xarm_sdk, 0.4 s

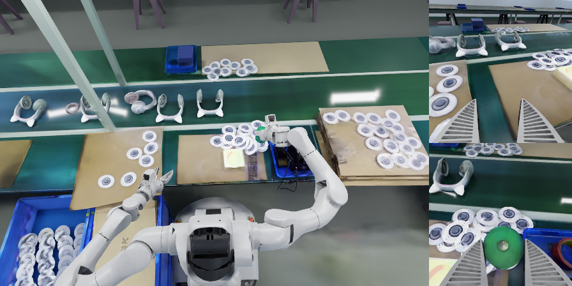R 636 -290 192, 61 7 -79, 12 -99 0, 68. L 437 256 140, 79 -26 -55, -28 -96 5, 73. Camera -194 -31 1414, 53 1 -85, -2 -100 -3
right.set_servo_cartesian([636.2, -290.1, 192.5, -180.0, -38.1, 6.7])
right.set_gripper_position(480)
left.set_servo_cartesian([437.2, 256.5, 140.5, 174.9, -56.7, -12.2])
left.set_gripper_position(518)

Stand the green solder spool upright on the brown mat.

right.set_servo_cartesian([610.2, -243.9, 192.7, -180.0, -38.0, 12.8])
right.set_gripper_position(455)
left.set_servo_cartesian([445.2, 201.2, 151.8, 174.9, -60.1, -18.2])
left.set_gripper_position(479)
